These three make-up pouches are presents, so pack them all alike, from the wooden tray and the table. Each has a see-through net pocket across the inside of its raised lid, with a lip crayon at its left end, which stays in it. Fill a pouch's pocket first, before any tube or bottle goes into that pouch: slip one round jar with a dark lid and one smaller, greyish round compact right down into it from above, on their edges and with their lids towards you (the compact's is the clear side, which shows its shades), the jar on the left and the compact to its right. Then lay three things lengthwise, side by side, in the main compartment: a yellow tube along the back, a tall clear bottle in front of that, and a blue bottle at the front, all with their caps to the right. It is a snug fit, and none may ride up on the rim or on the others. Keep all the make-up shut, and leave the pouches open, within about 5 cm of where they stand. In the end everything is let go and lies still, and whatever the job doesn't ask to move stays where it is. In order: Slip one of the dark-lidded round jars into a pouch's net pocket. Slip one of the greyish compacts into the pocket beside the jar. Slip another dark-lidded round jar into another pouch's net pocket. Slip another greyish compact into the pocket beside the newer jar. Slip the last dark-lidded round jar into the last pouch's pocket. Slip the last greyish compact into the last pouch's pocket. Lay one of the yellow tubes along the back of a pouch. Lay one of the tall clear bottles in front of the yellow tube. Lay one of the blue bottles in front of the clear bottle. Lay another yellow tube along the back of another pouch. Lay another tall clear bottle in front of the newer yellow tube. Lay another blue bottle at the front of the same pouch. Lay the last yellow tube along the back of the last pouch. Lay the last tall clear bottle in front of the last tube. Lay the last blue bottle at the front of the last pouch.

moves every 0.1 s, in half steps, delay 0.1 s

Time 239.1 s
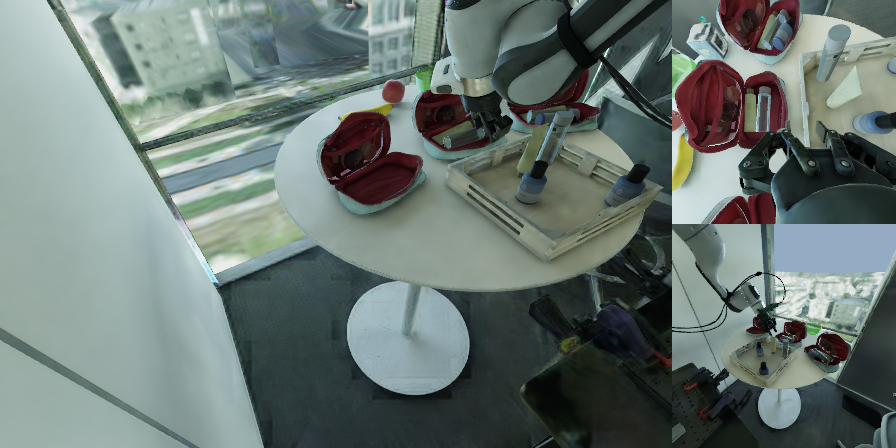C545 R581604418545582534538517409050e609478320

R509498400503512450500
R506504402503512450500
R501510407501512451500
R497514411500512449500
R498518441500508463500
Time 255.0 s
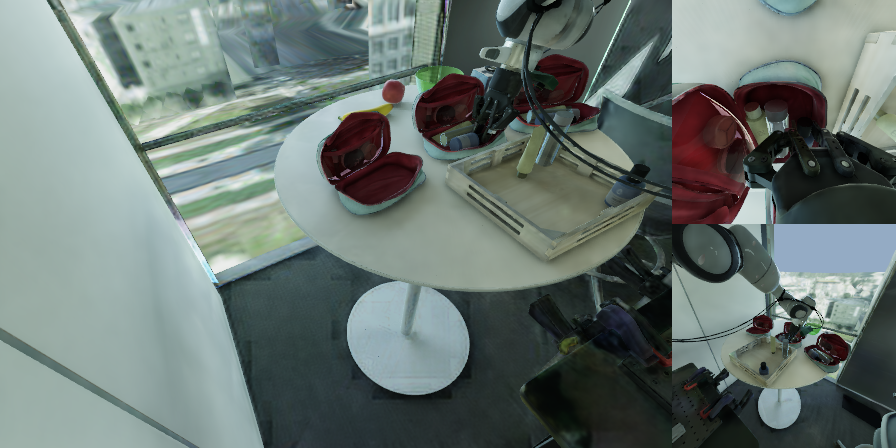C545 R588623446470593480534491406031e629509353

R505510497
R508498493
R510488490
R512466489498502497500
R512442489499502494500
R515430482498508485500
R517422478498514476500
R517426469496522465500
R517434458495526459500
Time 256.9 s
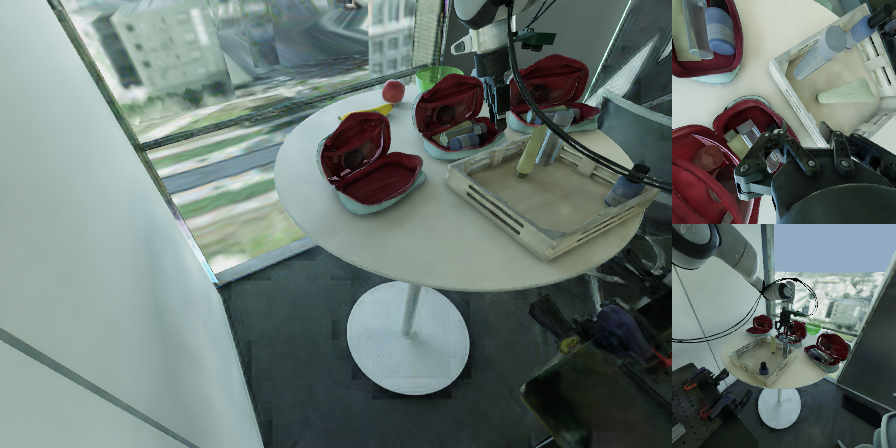C545 R592605430527592472479478405061e610502343

R505460469497532455500
R502466471499532454500
R503474473499532454500
R504480475499530454500
R505480476497530455500
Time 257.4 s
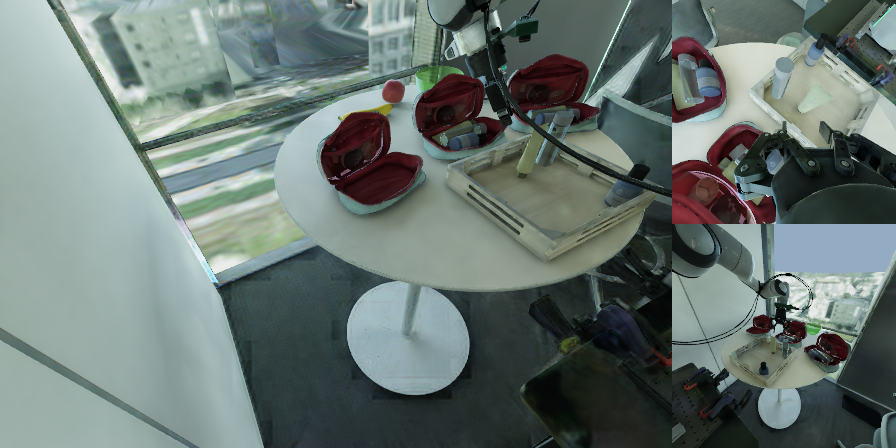C545 R593599422546581463454485412061e604508343

R506480478497530455500
R508480482499526462500
R508484486501520469500
R509486488500516477500
R507484492501510486500
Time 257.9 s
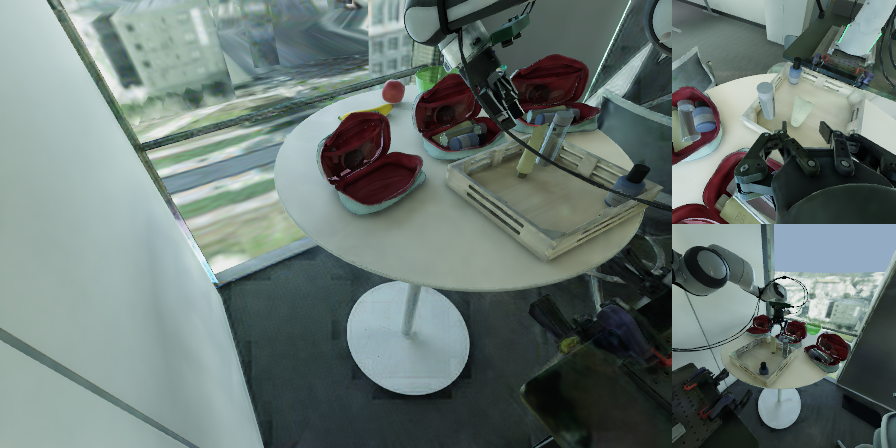C545 R594597417557567453439496421061e600521346

R506488494501508490500
R505494493501504495500
R506498490
R506500487499504498500
R506500487e499482494
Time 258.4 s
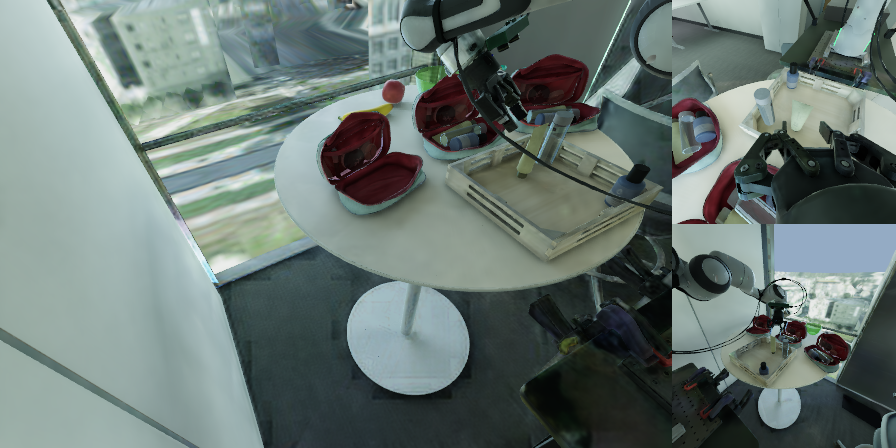C545 R595598416559564451437500423061e600524346

R506498490
R505496493
R502496492
R500494493
R500494493
R499494494
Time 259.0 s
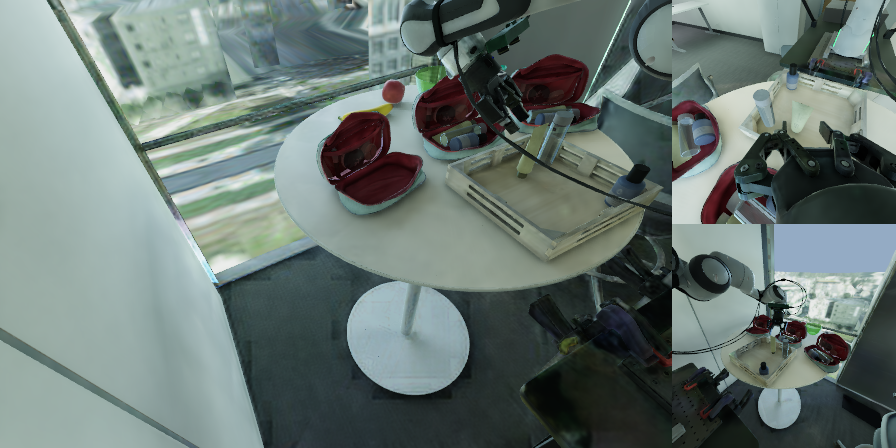C545 R596598415560563451436501423061e599524346

R499494494
R497494495
R495496496
R496498498
hold
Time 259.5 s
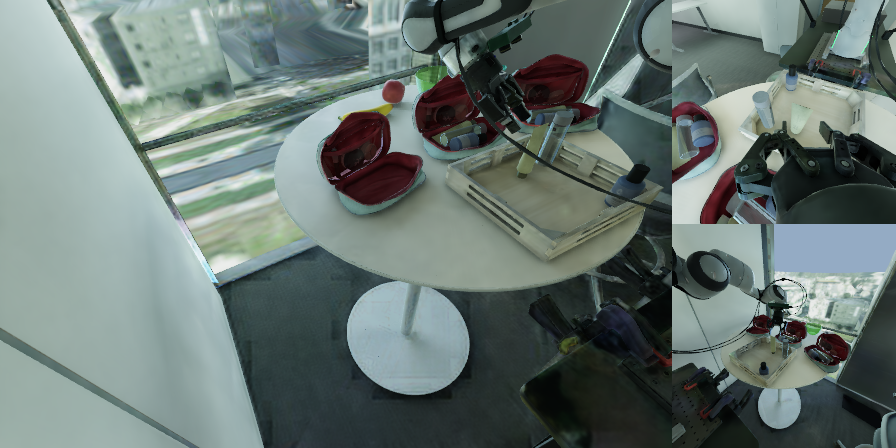C545 R596597415559564450436500423061e599523346

hold
hold
hold
hold
hold
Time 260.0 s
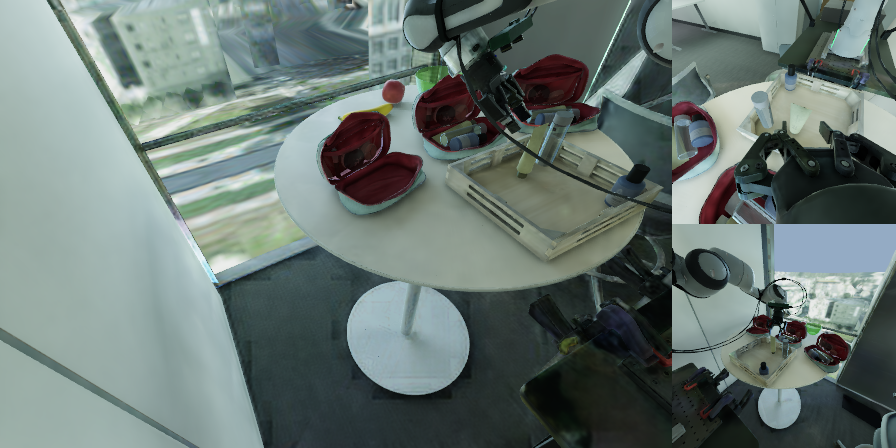C545 R596598414558564450436499424061e599521345

hold
R504504495
R509506488
R519514477
R527518471
R531520466
R532518468
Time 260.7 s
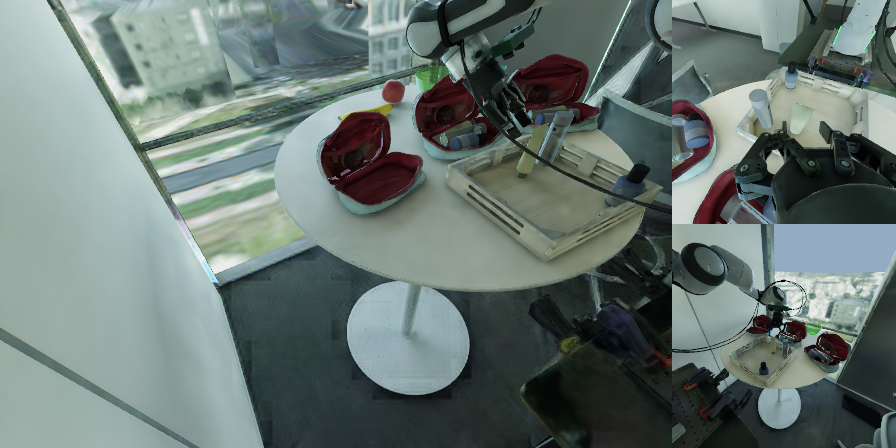C545 R598602412558564451436499423061e599517344

R530514471
R522506478
R518502483
R515502487
R515504489
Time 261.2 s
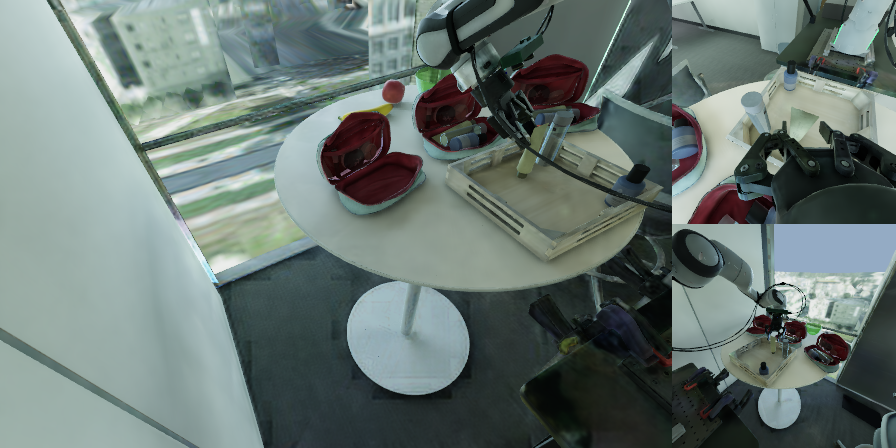C545 R601605409558564450435499424061e599512342

R514504492
R514506496
R513506499
R510502501
R508498502
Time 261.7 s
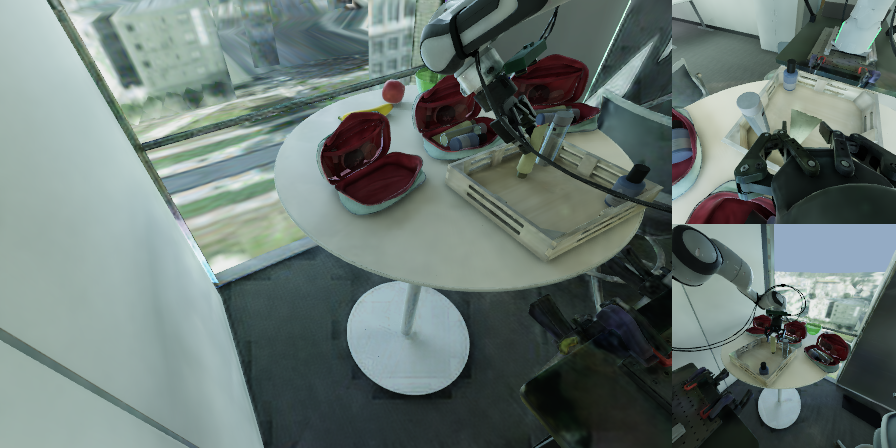C545 R603607407558564449435498424061e599511342

R506496503
R505494504
R505494504
R505492504
R504494502
R504494502
R504496502502498496460
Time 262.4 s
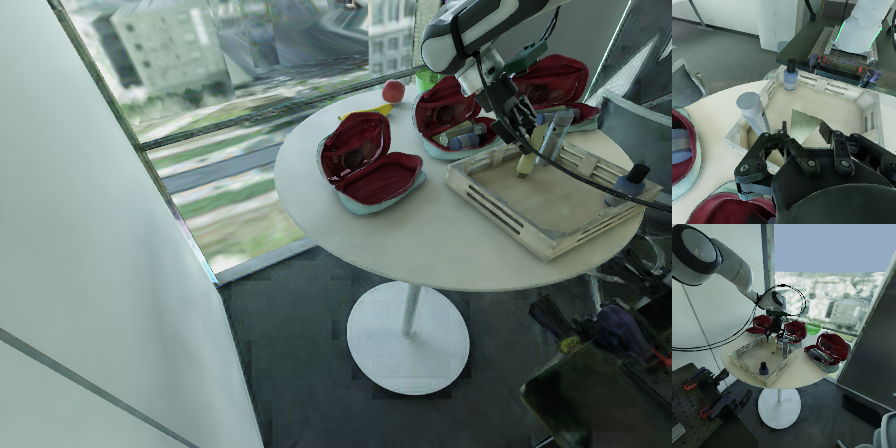C545 R603607407557565450435499424061e599511341

R504498502501498497460
R503500501501498497460
R503500501499498498460
R501500502500500500464
R501500502500500500464
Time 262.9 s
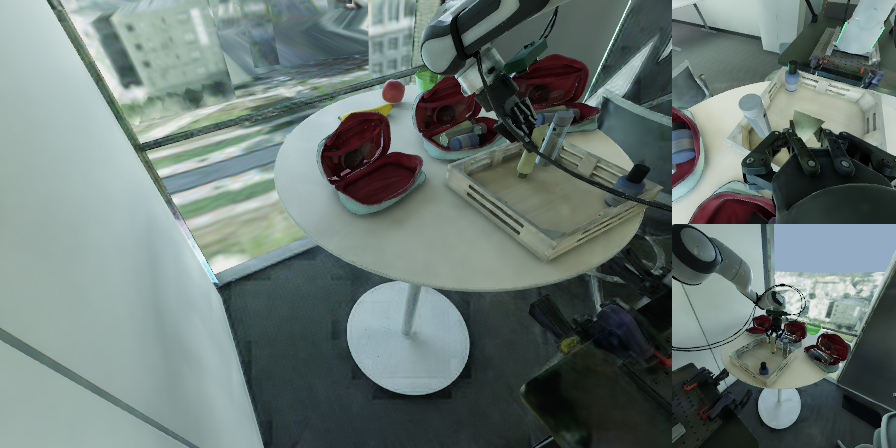C545 R604607407559564451436500423037e599510341

R500500500500500500464
R501488495
R501476490
R496454489505506501490
R487438489511510503490
R473428490522518506490
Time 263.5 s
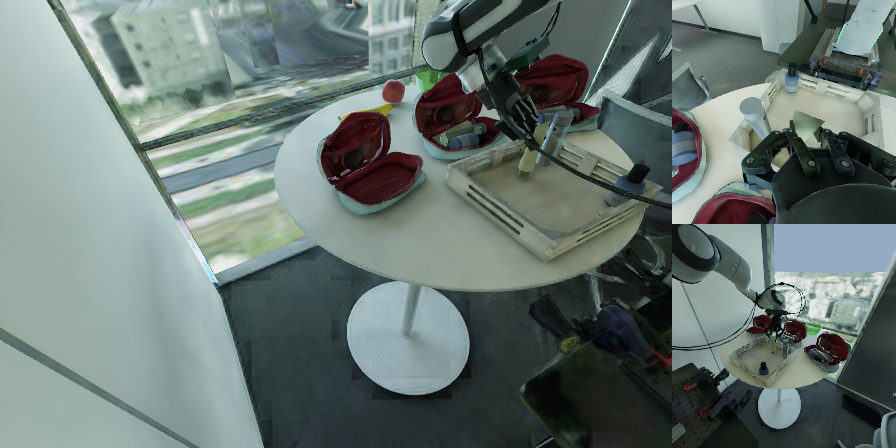C545 R604603407559565451435502424037e599506339

R462428487528526509490
R450440485535532512490
R442454483536538514490
R433470484537540516490
R426482485537540516490
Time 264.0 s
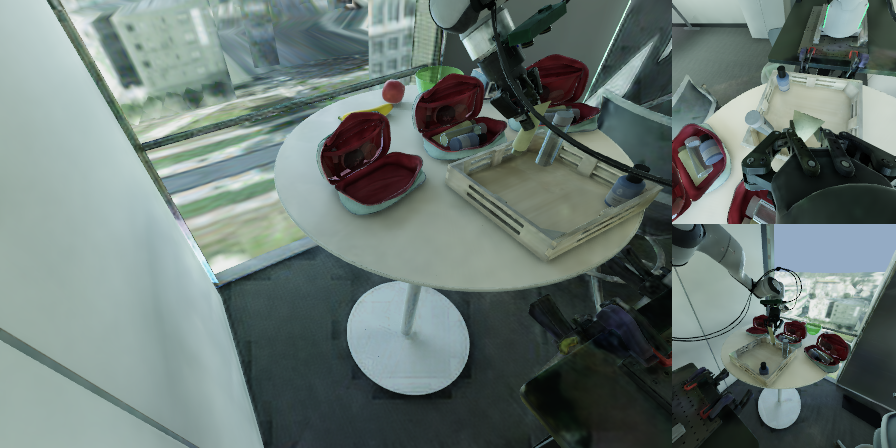C545 R596592408548577458423515438037e601495333

R421492488539540515490
R418498490539540515490
R416500486539540515490
R416500486539540515490
R418498485539540515490
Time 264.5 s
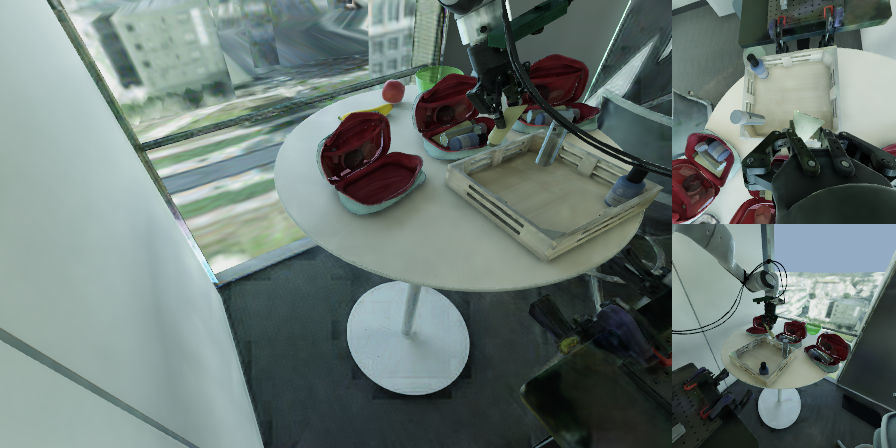C545 R581592408535589471410522462037e602486324

R419496484539540515490
R419494484538540517490
R422494485538540517490
R422494485538540517490
R423494487537540516490
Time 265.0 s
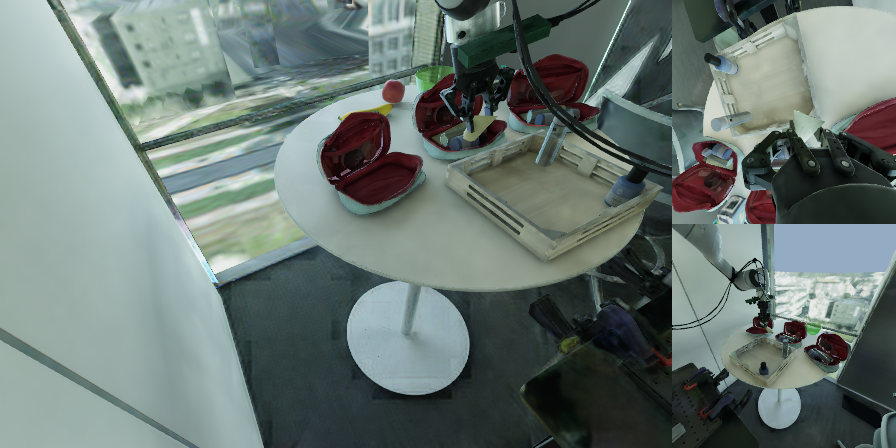C545 R566592407523597490403522489037e602479315

R424492489537540516490
R426492492539538515490
R428492495539538512490
R432492498541538511490
R431490501540536509490e488494468
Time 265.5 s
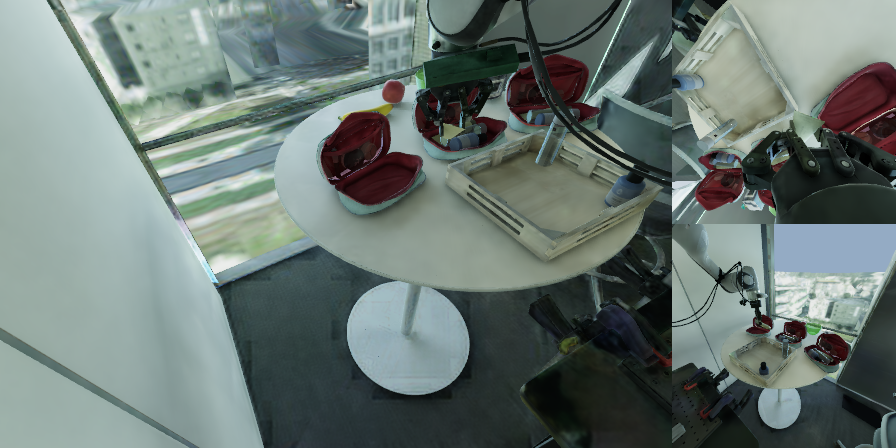C545 R551593405515598510402513517037e601476307

R432490502540536509490e482500469
R431490505540536509490
R432488507541538511490
R430490511541538511490
R427496514543538510490
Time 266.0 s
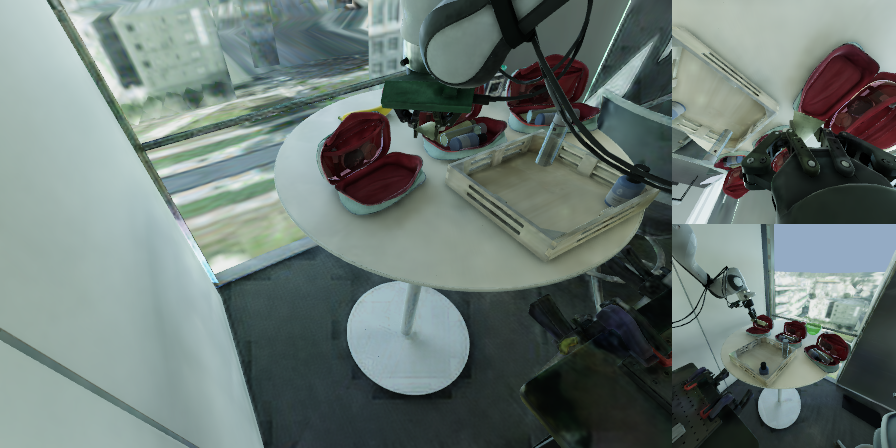C545 R538591402513594531409499541037e596476300

R430506522543538507490
R431514528545536506490
R434526538547536505490
R434534545547536505490
R433540548549536504490
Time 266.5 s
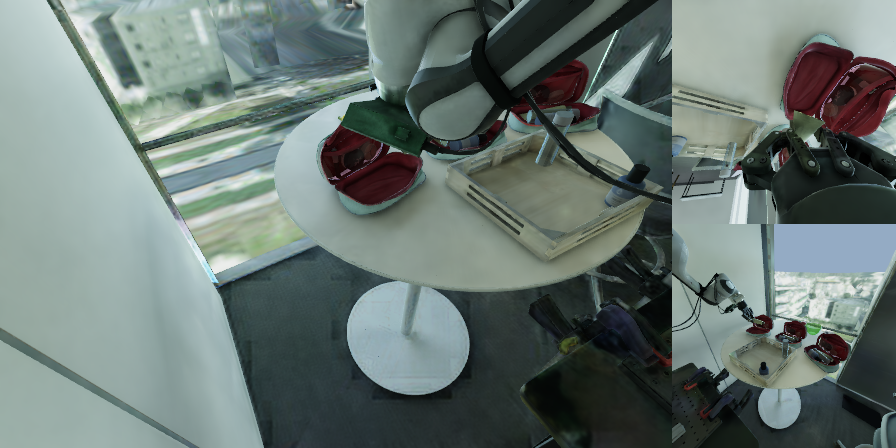C545 R528595400516586549421481559037e586483292

R431546549550536503490
R431550545550534503490
R432548542550532503490
R443534538539524500490
R454528536531518498490
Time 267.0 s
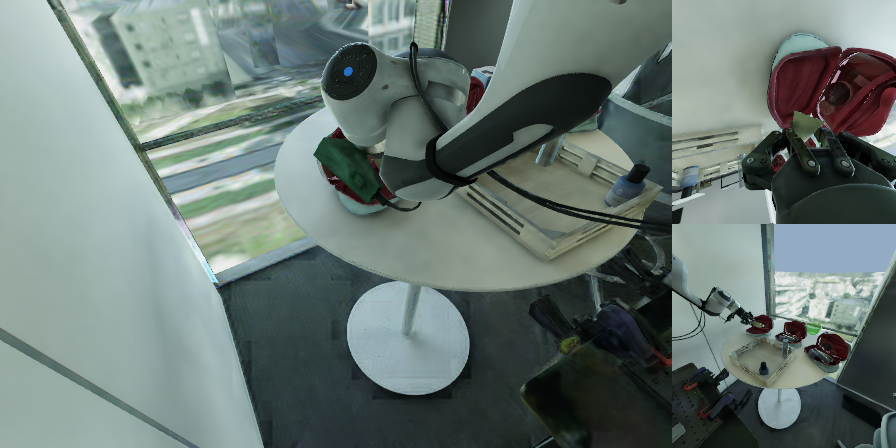C545 R520606402524573564437462568037e572498285

R462524534524514498490
R469520530521512500490
R470516524516510500490
R475514517512508497490
R478512510508506498490
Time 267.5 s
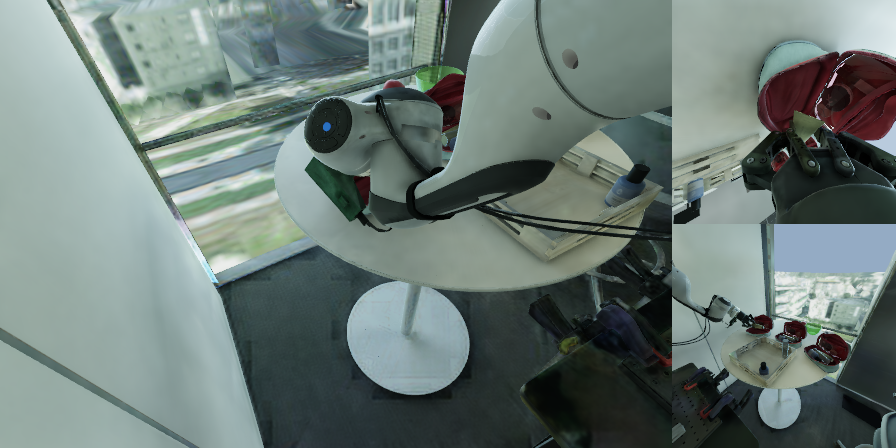C545 R518611405528567569441455567037e567508283

R480512505507504496490
R481514504505504497490
R483514503505504497490
R483512503505504497490
R482506506
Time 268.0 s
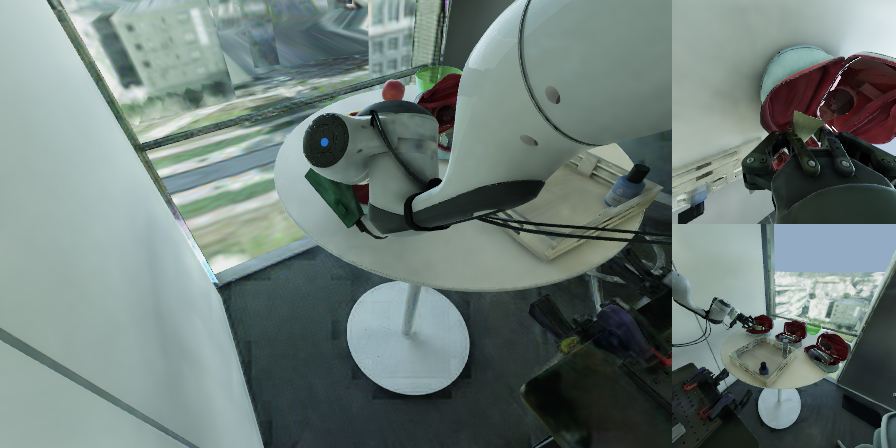C545 R518614404529566570442454567037e565511282

R481502507
R480498509
R480498509
R479498508
R480498505
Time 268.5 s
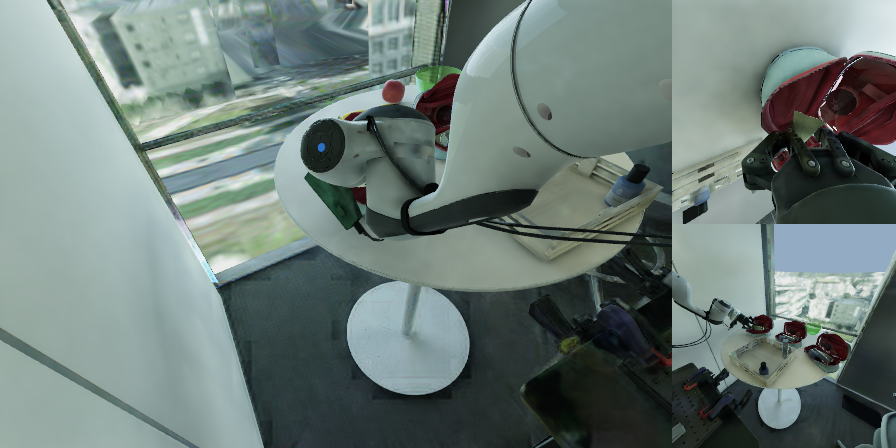C545 R517615405530565570444453568037e565513282

R486498504
R492498502
hold
hold
R503498498
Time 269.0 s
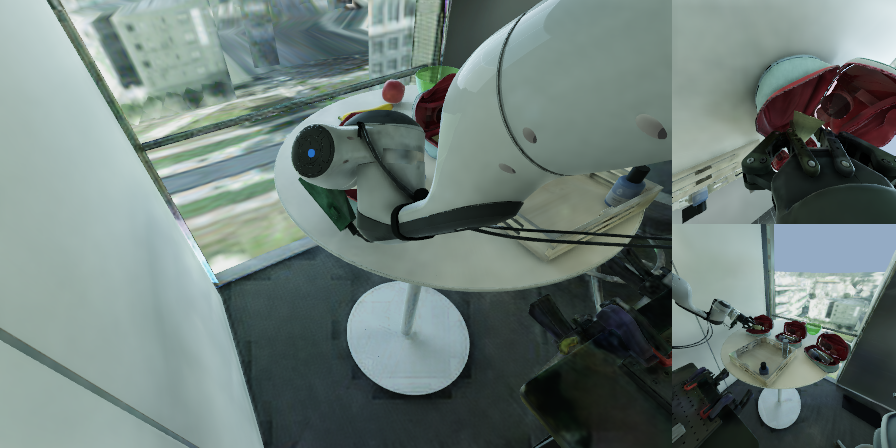C545 R515615405530563571442453567037e564516282

R503498498
R502500496
R502500496
R502500496
R502500496
R502500496
R502500496
R502500496
R502500496
R502500496
R502500496
R503502498
R502502496
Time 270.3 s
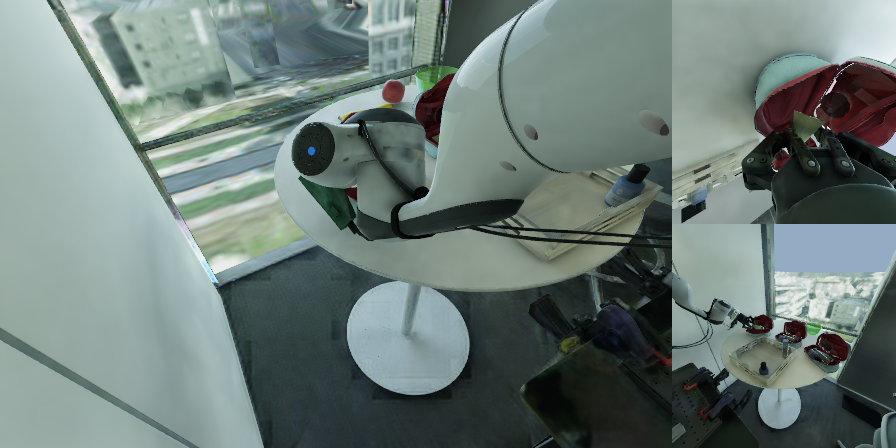C545 R515614405531564571442453567037e564515282

R501502497
hold
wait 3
R495508507
R492516514499498498490
R488530519499496498490
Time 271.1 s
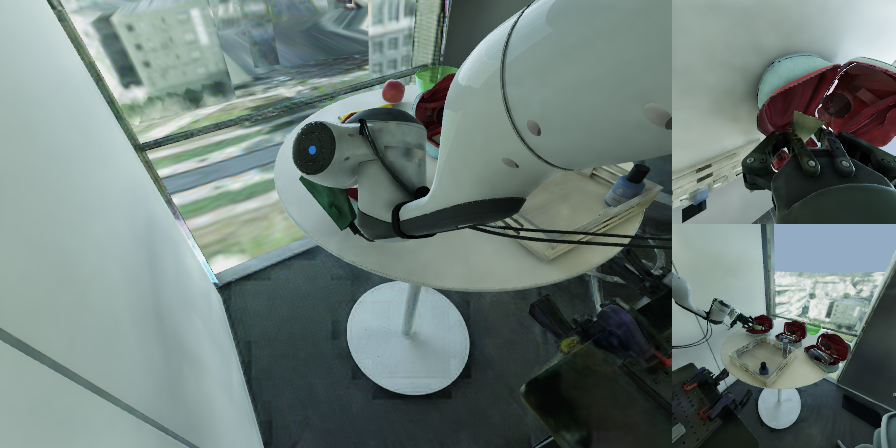C545 R516615405531564570442454568037e564515282

R481536523
R476538526500494500490
R470534529502494499490
R469532530503494498490
R469530530506496499490
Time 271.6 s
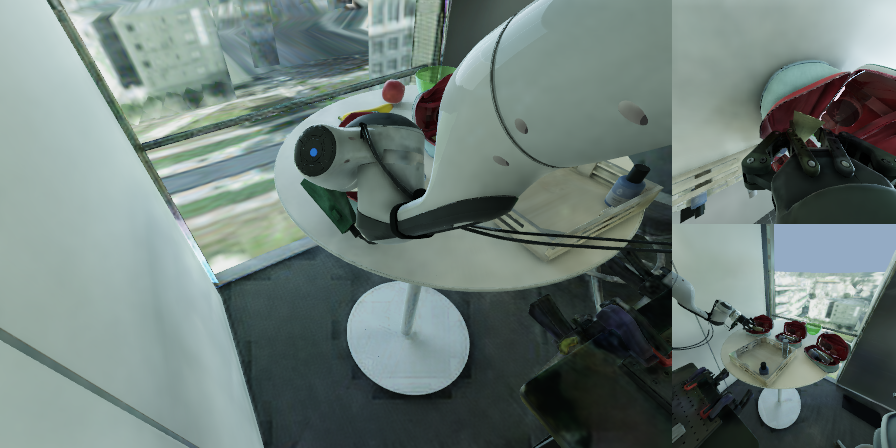C545 R515619406530566568441456568037e564517285

R469528530506496499490
R475524524506496499490
R480524525
R483524526
R485522525
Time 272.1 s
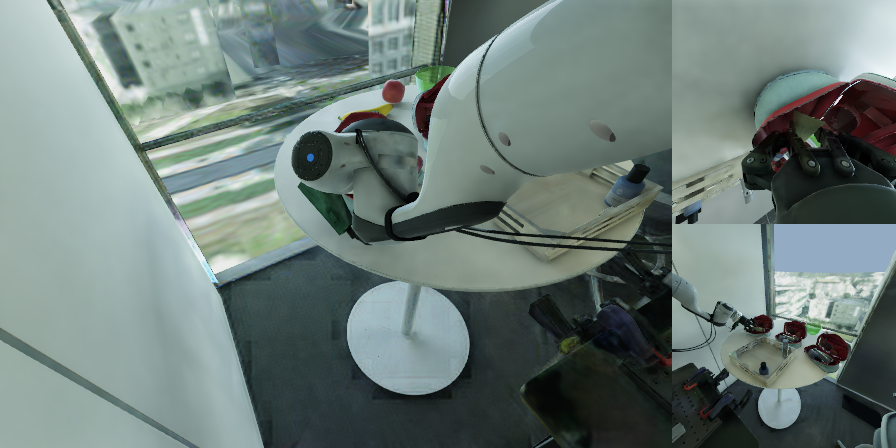C545 R513622408530566569441456567037e563520287

R485520522
R486516520
R484514516
R485514513
R486514512503498498514
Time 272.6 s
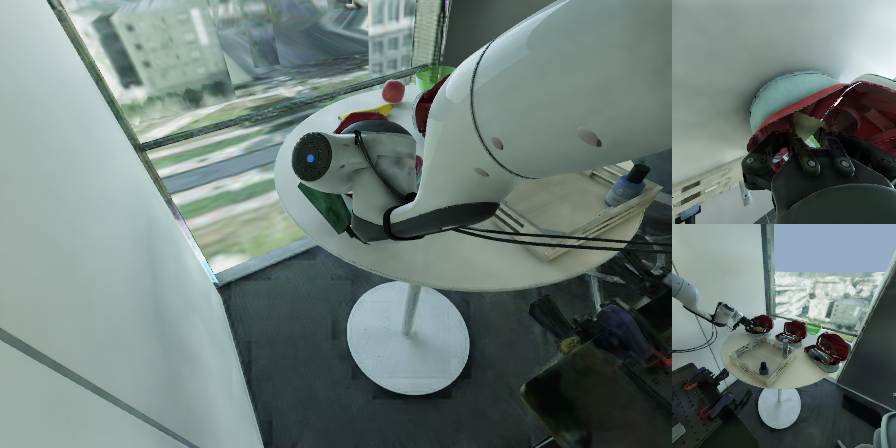C545 R512623409529566570440455567037e563522288

R493510511502500499509
R498504508502500499509
R502502503
R504504500
R504502500
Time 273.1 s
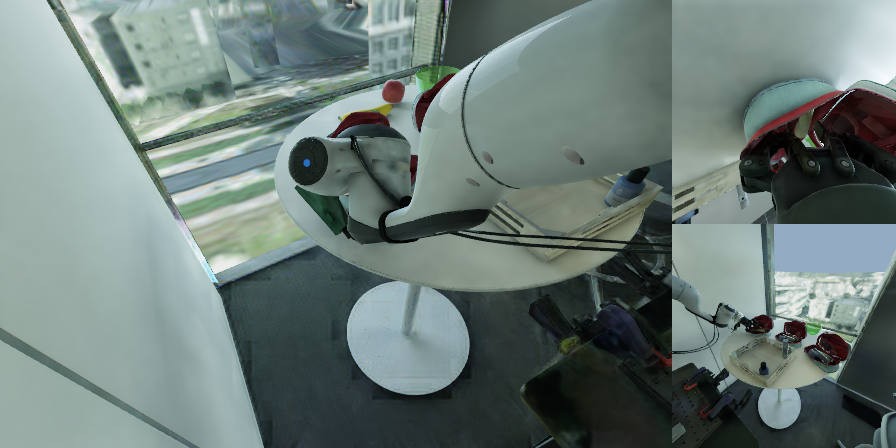C545 R511624411529565571440455566045e562524289

R504502500
R504502500
R504502500
R504502500
R504502500
R504502500
R504502500
R504502500
R507494492
R507484484
R506462471
R504438459499502498500
R520412454496504493500
R536394451492508491500
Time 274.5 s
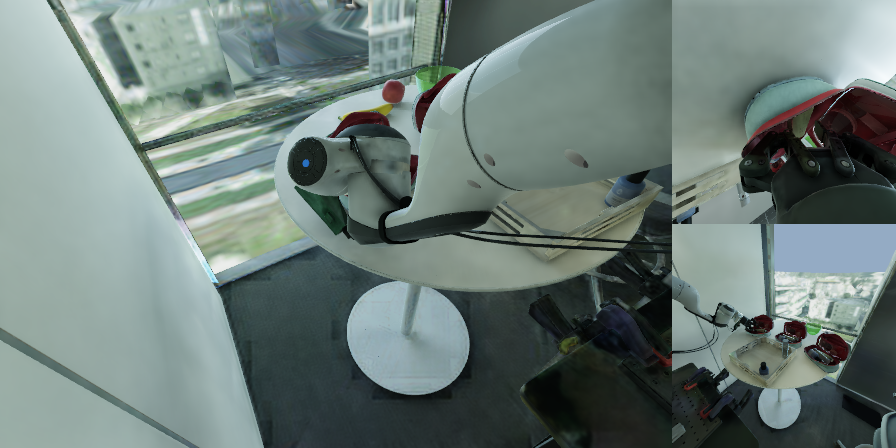C545 R511620410530563571439455566045e563522288

R564400463490508490515
R587416475487508489515
R587440479488504491511
R597462483488502491500
R600472481488500491500
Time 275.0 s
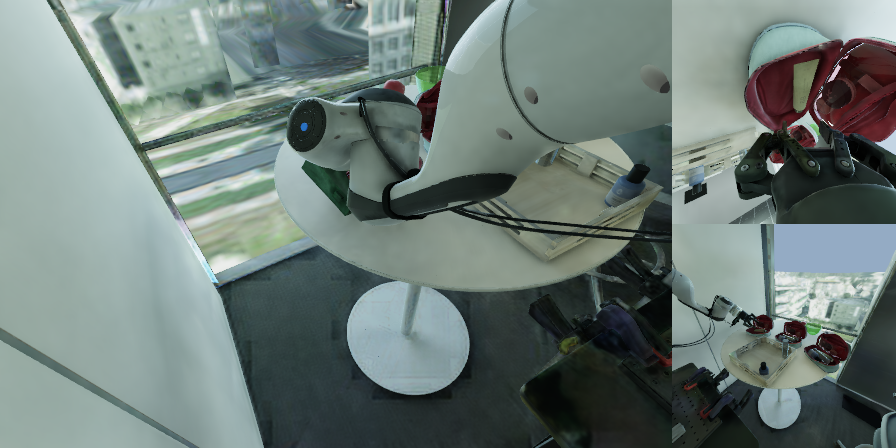C545 R522609409538564567440462571060e565513285

R593478481491498492500
R596478482491496492500
R597480481491496492500
R591480482492494493500
R593480481490494494500
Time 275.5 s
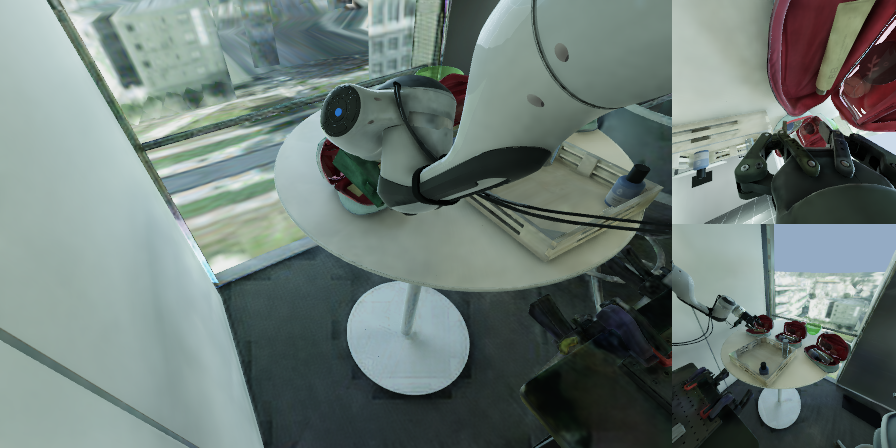C545 R539608411544564563440469574060e567507284

R596480479489494493500
R591482477490494494500
R592482479488494495500
R594484478488494495500
R586484478488494495500
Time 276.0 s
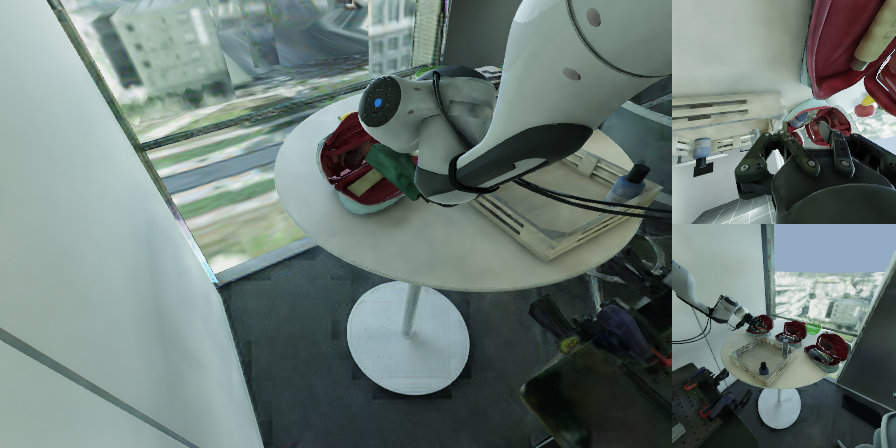C545 R556607412548564560438476575060e570502284

R589486478487494494500
R591486477487494494500
R585488479488494495500
R588490481488494495500
R590490480488494495500
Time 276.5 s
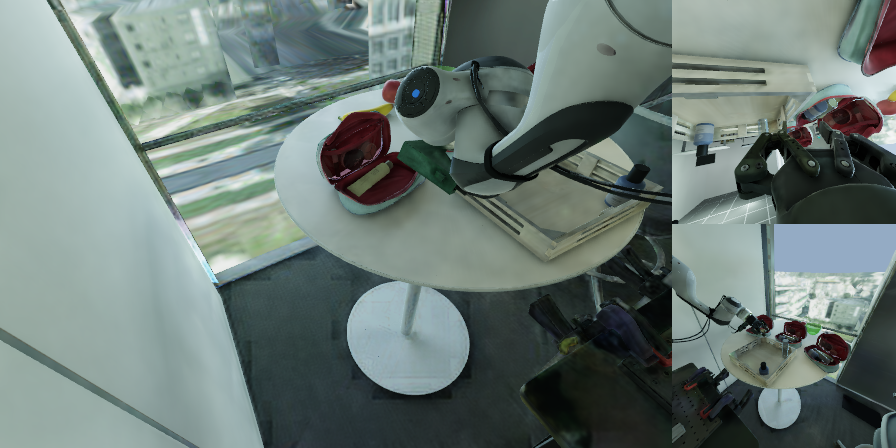C545 R573607413552563557437483576060e572498285

R584492481488494495500
R586494480486494496500
R587496479486494496500
R583496480487494498500
R587498482486494499500
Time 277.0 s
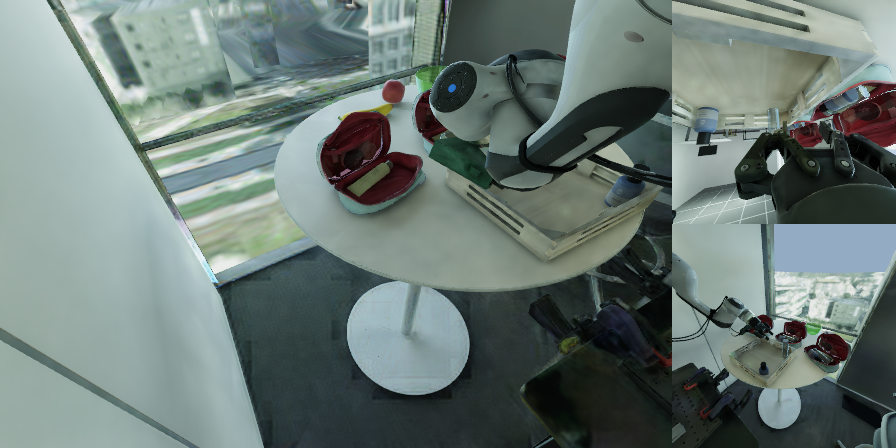C545 R590606414557562554437491577060e573496287

R586500485485494497500
R579502484486494499500
R567508489488494500500
R552514490489494502500
R541516490489494502500
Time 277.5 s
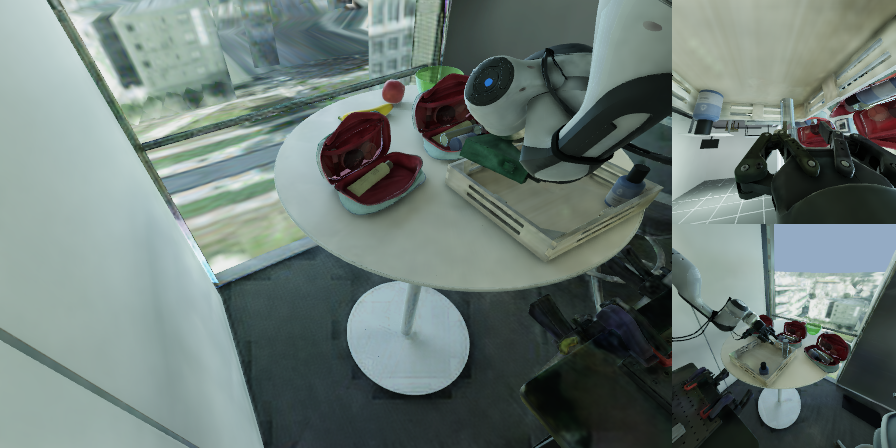C545 R606607415560562551437497577060e575495290

R533516493491492501500
R523514491492492502500
R517514490494492501500
R513514490494494501500
R513514490494494501500
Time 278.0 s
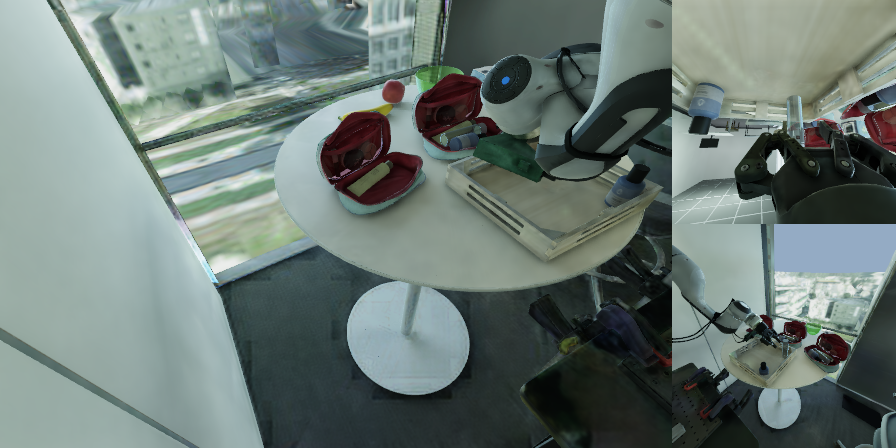C545 R612608416560563550437499577060e575495294

R512516493495494503500
R513514495497494502500
R512514493497494502500
R506512490497494502500
R500510488497492502500
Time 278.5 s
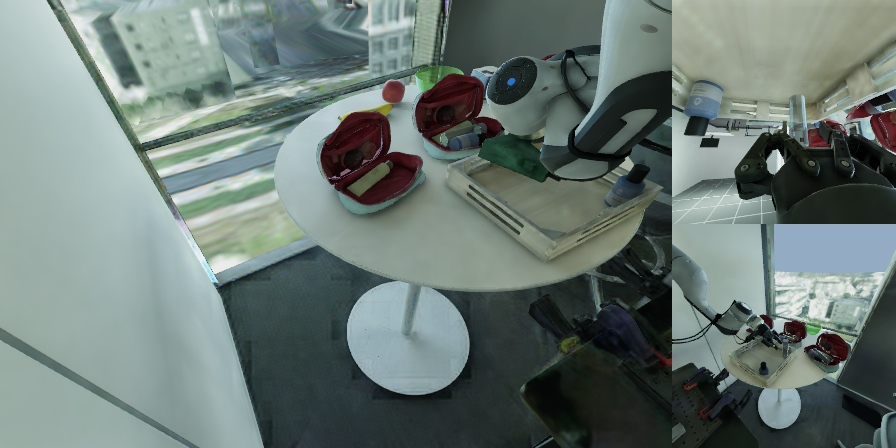C545 R615609417560563549437500577060e575496295

R496508486497492502500
R496506486497494502500
R496506486497494502500
R496506486497494502500
R496504486498496504500
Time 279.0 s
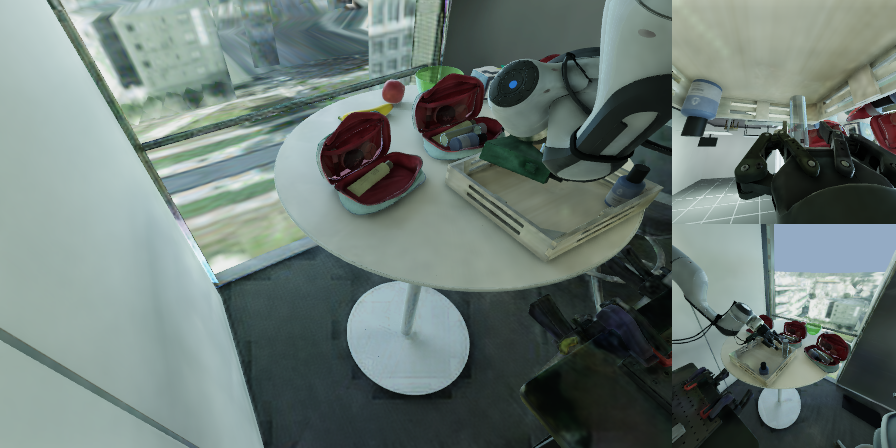C545 R615610417559563550435501576060e575496295

R497502488
R497498490
R495496491
R494496494
R498496497
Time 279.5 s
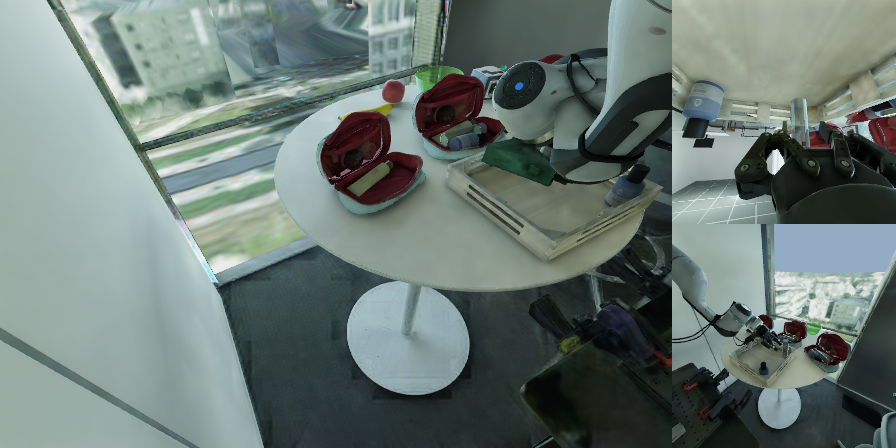C545 R614611415558564551434500575060e576495295

hold
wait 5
R503504510
R505510516
R511522523
R519532533
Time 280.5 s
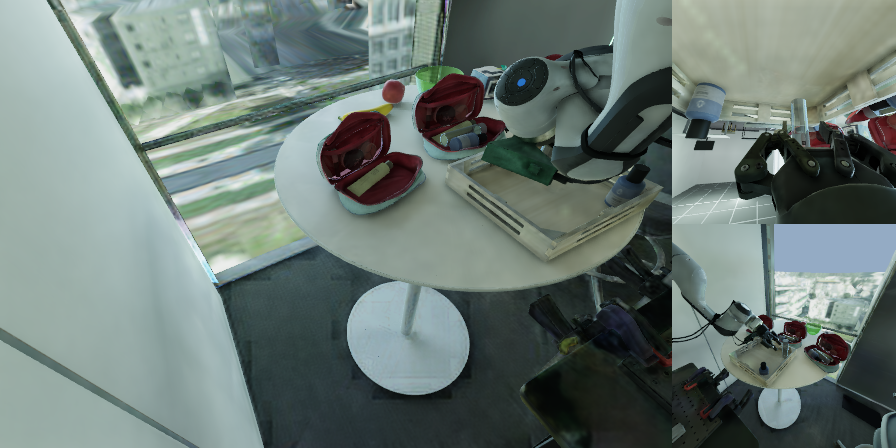C545 R614611415557565550434500575060e576495296

R523542540
R521544544
R516542544
R511538540
R507534535
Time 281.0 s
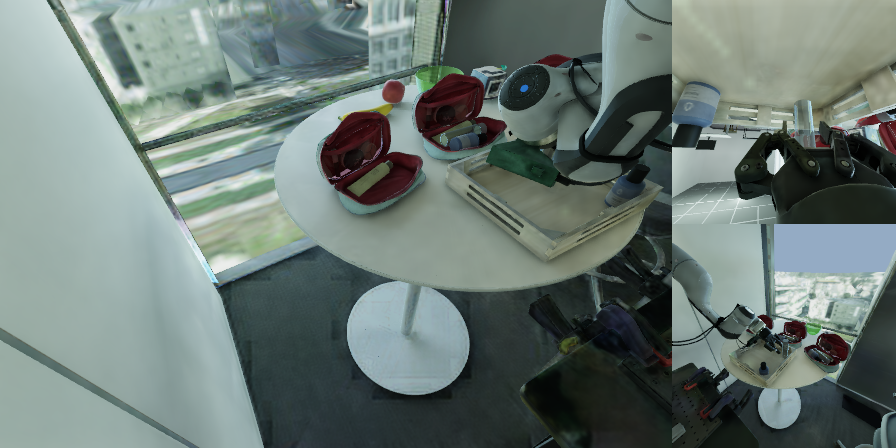C545 R619615418558565549435501576060e575498300

R503532533
R501528530
R505526525
R508524521
R508522518
